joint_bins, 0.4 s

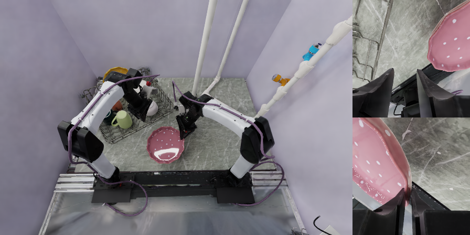R joints 39 98 78 -59 -24 15, 198 -44 135, -11 43 -90, 41 -80 -44, 8. L joints -22 97 97 -81 15 13, 270 161 207, 5 -29 -95, -58 -78 21, 33. Camera -123 6 855, 52 -2 -86, -1 -100 2

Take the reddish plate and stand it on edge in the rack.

128 128 128 128 129 129 0 126 120 116 126 136 119 92
